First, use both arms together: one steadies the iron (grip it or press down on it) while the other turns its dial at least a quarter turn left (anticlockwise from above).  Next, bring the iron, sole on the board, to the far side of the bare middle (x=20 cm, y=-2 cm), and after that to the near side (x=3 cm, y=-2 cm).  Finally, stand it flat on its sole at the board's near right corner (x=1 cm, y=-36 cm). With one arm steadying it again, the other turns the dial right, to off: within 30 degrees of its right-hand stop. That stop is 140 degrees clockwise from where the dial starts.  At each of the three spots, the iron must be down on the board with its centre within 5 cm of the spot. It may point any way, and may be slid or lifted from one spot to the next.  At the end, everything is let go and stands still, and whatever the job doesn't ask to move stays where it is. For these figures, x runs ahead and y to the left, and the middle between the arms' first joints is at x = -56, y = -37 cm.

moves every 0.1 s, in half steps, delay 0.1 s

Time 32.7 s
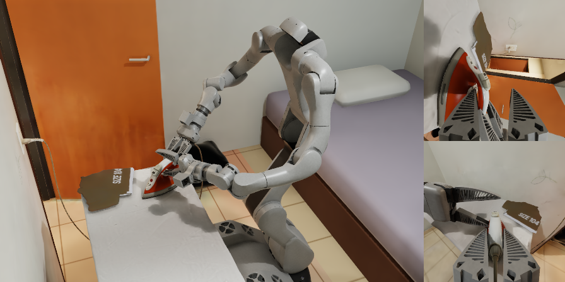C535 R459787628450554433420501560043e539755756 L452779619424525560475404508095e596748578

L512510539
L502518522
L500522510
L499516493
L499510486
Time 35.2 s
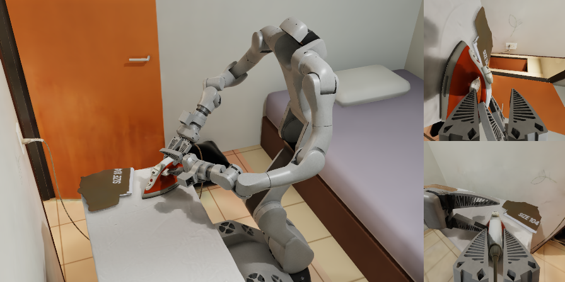C535 R459787628450554433420501560043e539755756 L454781622424524560475403507095e599750579

L477508480
L474508482
L482498486
L500500500500500500500
L500500500
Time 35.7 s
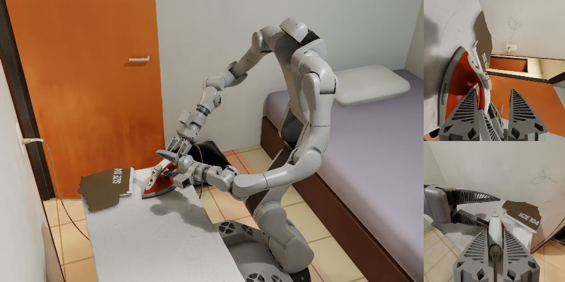C535 R459787628450554433420501560043e539755756 L451780619424524560475403506094e595748578

L504504502
hold
hold
L505500494498500497500
L513498490
L523490497
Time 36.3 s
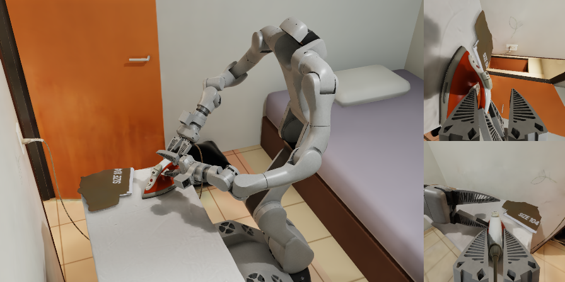C535 R459787628450554433420501560043e539755756 L452780619424525561474404507094e596748578

L531494507
L530496509
L523498507
L518498504
L515498503
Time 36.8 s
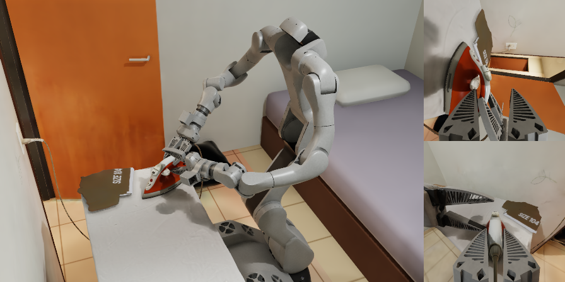C535 R459787628450554433420501560043e539755756 L458778621425525561474404508094e602749578

L512498503
L511498501
L510498500
L508498501
L508498501
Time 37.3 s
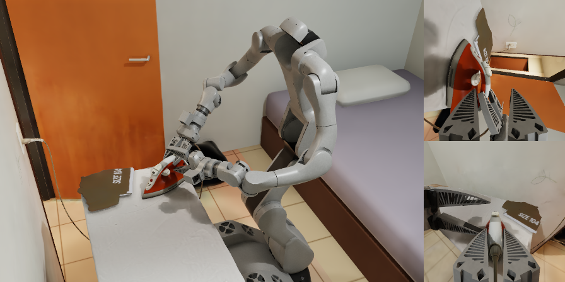C535 R459787628450554433420501560043e539755756 L461778622425525561474404508094e606750579

L504500499
hold
L498500497
L498500497
L498500497
L498498497
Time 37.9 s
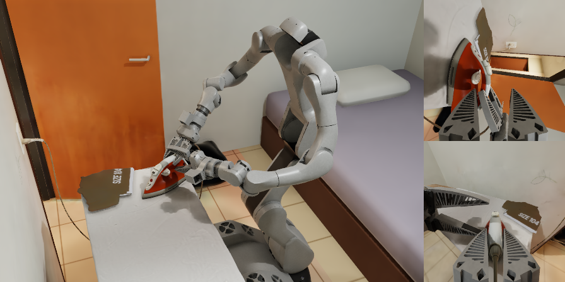C535 R459787628450554433420501560043e539755756 L462778622424525560474404508094e607750579

L499498498
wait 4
R500500500500500500533 L511492491
R500500500500500500533 L522486483
R507484509500500500531 L539478472
R515468519500500500508 L550472466
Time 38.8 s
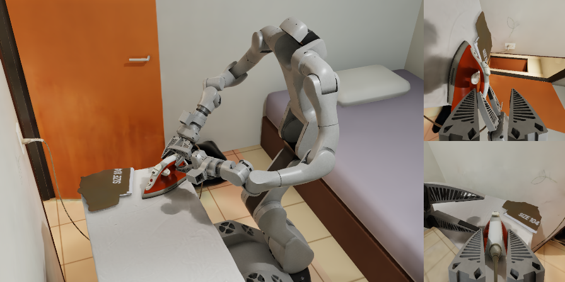C535 R460787629450554433420501560070e539755756 L464775619424525560474404507094e609749578

R511476517 L538486481
R516468521 L535492486
R518454526 L535484483
R520452525 L534484481
R515468519 L527492489
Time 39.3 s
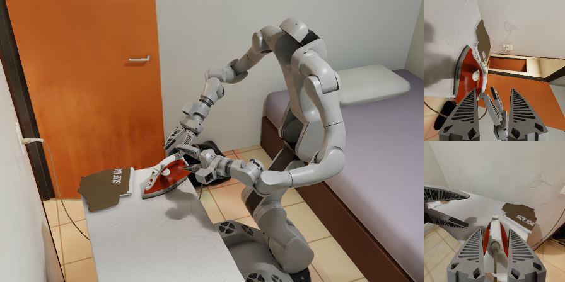C535 R463777633450554432420501560075e539753759 L472769612424525560474404507094e617745575

R509472515 L522494493
R508474514 L519492492
R507476512 L516494495
R506482508 L515496496
R503486508 L513496497
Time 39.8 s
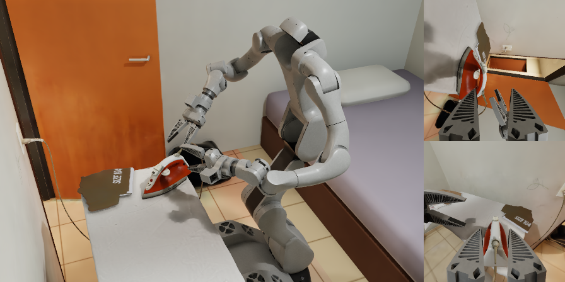C535 R466771636450554432420501560075e539753760 L476767610424525560474404507094e620743574

R502486506 L510496497
R502488506 L510498500
R502488506e487488513 L510498500
R502486506e484486515 L510498500
R498484504 L507498499
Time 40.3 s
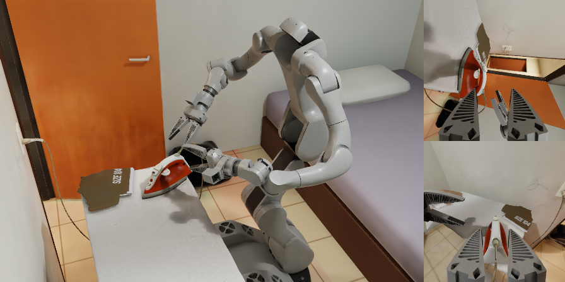C535 R467769638451555433420501560075e538752761 L479765608424525560474404507094e622742573

R498488501 L506500501
R496490501 L504500502
R494492499 L502500503
R496494498 L502500503
R497494500 L502500503
R496492501 L502500503
R497494500
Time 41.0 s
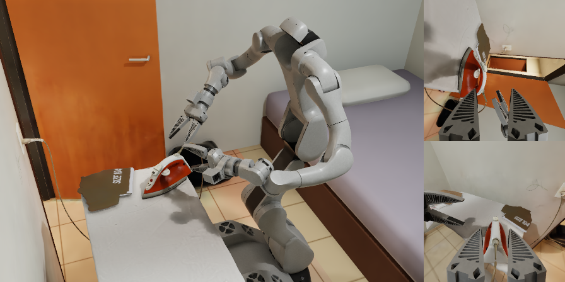C535 R467768638450555433420501560075e537751762 L479765608424525560474404507094e622741573

R497496500
hold
hold
hold
hold
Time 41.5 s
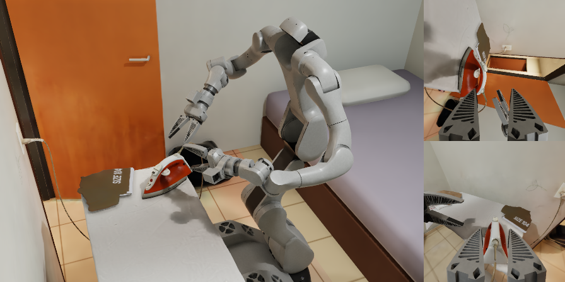C535 R467767638450555433420501560075e537751762 L479765608424525560474404507094e622741573

hold
hold
hold
hold
hold
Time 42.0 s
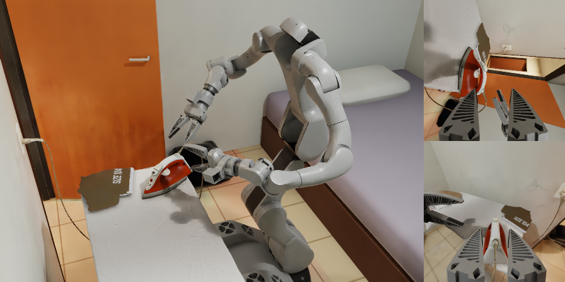C535 R467767638450555433420501560075e537751762 L479765608424525560474404507094e622741573

hold
hold
hold
hold
hold
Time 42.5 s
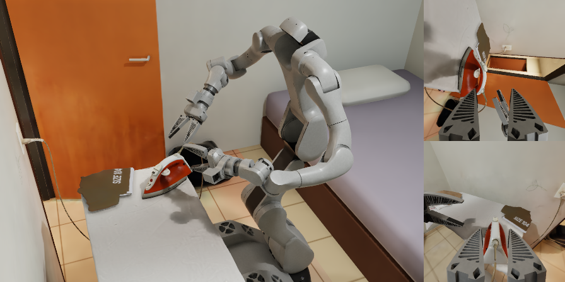C535 R467767638450555433420501560075e537751762 L479765608424525560474404507094e622741573

done
